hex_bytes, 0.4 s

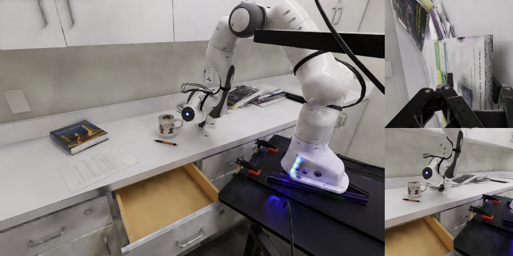R 89 512 1132, 33 41 85, -17 91 -38, 48. Camera 555, 0 47 88, 100 0 0

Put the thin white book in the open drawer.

8008048047FD7F8808723
